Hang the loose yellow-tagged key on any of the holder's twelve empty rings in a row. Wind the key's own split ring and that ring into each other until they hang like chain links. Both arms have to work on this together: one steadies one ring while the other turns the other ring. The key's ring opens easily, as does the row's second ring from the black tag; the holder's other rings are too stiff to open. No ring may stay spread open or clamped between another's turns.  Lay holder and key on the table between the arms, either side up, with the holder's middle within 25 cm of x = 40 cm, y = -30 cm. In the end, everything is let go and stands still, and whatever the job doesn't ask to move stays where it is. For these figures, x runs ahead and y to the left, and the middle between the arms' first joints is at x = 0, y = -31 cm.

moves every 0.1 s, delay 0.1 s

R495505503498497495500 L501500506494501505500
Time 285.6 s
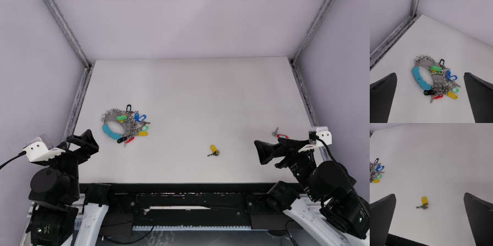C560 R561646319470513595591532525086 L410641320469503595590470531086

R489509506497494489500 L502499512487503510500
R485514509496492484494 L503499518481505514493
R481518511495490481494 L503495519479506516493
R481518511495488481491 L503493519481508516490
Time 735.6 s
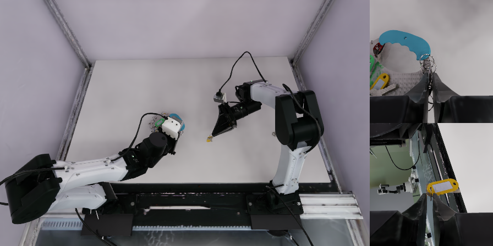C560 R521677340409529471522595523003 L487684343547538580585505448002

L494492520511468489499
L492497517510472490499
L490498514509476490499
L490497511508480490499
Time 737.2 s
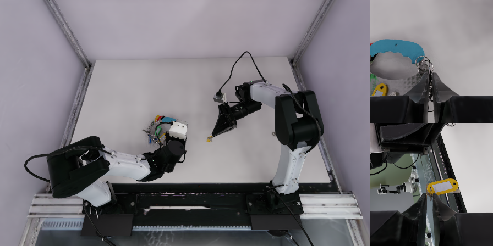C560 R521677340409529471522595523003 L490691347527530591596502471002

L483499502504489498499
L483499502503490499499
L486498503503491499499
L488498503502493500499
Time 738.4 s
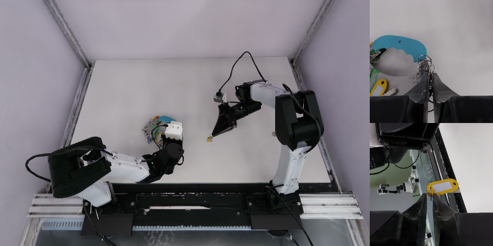C560 R521677340409529471522595523003 L486691348519525595598500481002

hold
hold
hold
hold
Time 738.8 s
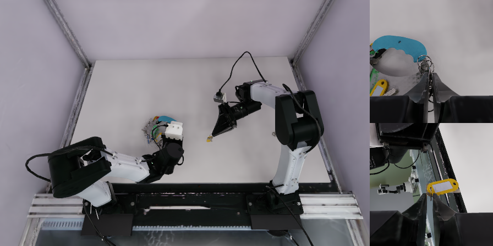C560 R521677340409529471522595523003 L486691348519525595598501480002

hold
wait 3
L501503500499507500499
L502505500498514500499
L503507501498520500499
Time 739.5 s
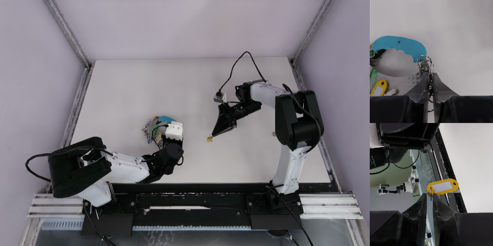C560 R521677340409529471522595523003 L486692347521526594597503478002

L507504503498523498499
L512498502499526496499
L516494501499528495499
L517493499500529495499
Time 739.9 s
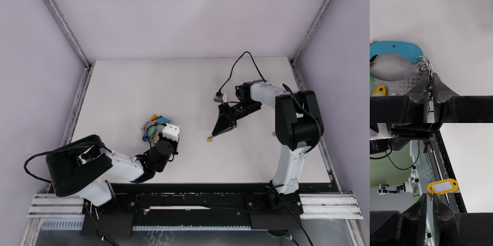C560 R521677340409529471522595523003 L484696349538530587591505459002

L516493497499529494499
L516493495499529495499
L516493494499529495499
L515493493499530495499
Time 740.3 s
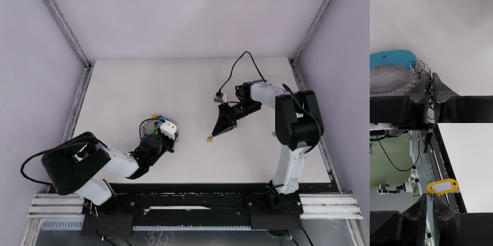C560 R521677340409529471522595523003 L485696351554531579582504443002

L515493492499530495499
L516494491499531495499
L517494491498531496499
L518494491498532496499
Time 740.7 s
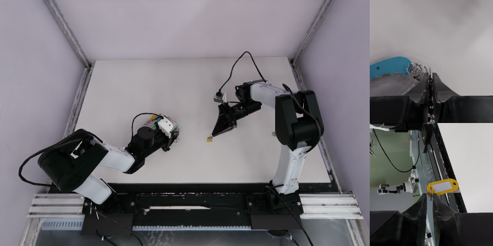C560 R521677340409529471522595523003 L486696351570531565567502426002

L519492493498532496499
L519492492498532496499
L519492492498532497499
L518492491499532497499
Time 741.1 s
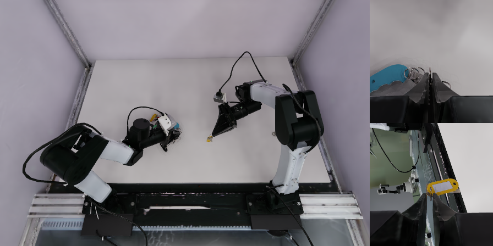C560 R521677340409529471522595523003 L488697352583531547549500413002

L517491492499532496499
L516490492499532496499
L515490491499532496499
L514489490498531496499
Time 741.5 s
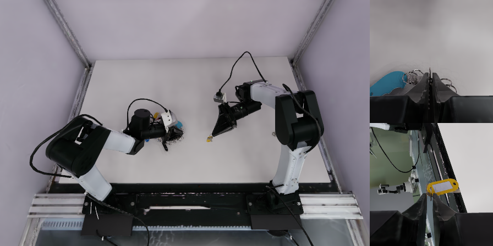C560 R521677340409529471522595523003 L492697353592530525527499404002

L513490489498531496499
L512490488497531496499
L510490487496531497499
L510489485495530497499
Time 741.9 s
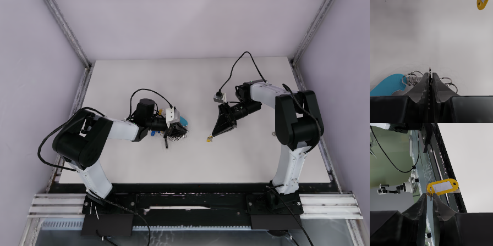C560 R521677340409529471522595523003 L497695354595530500500501400002

L509488483494530496499
L510486480493529496499
L512484477492528495499
L513480473490526495499
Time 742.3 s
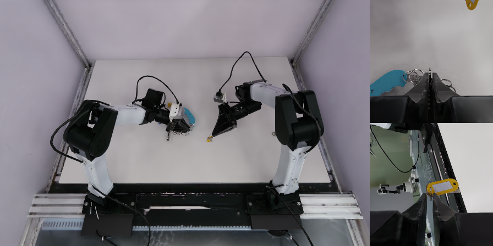C560 R521677340409529471522595523003 L500695356593532481479503402002

L515476469489525494499
L517472466488524494499
L517469466488523493499
L510470470487516493499
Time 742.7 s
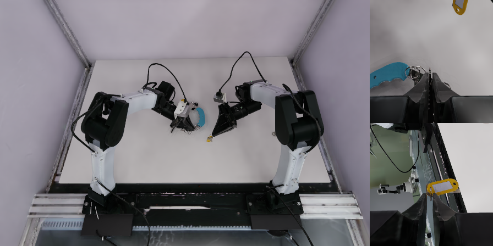C560 R521677340409529471522595523003 L506694354585534460457504410002

L504472474487509494499
L499473477486503494499
L501473483487500494499
L503474488488499494499
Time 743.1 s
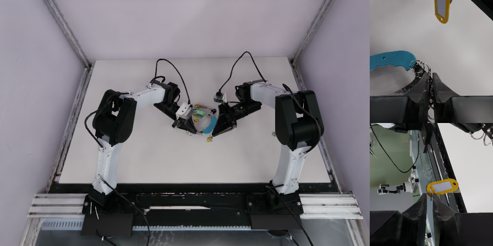C560 R521677340409529471522595523003 L507693350580534450446502416002

L504474490489498493499
L505475491489498494499
L505478493491498494499
L504481495493498495499
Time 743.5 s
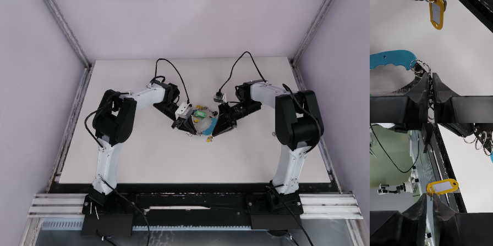C560 R521677340409529471522595523003 L507691348580530448446499416002

L503485496495499496499
L502489498497499497499
L501492499
L501496500
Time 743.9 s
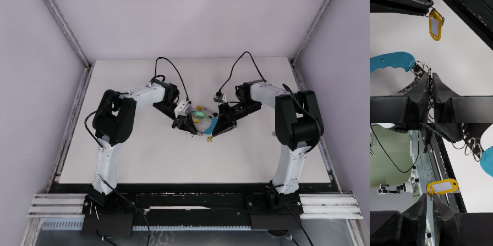C560 R521677340409529471522595523003 L508688347582524448447496415002

L500498500
hold
hold
hold
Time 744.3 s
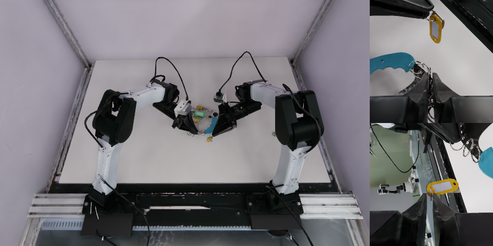C560 R521677340409529471522595523003 L508687347582523448448496415002

hold
hold
L500503500
L500504500
